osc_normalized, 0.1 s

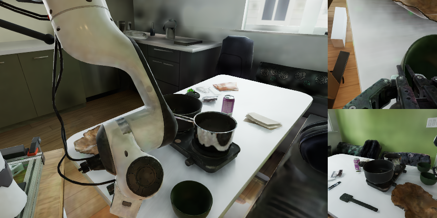R 353 -28 58, -2 71 -71, 97 19 16, 8. Camera 296 -521 567, 33 83 -45, 93 -37 0

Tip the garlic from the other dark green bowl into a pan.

[0.000, 0.000, 0.000, 0.000, 0.000, 0.000, 0.17]
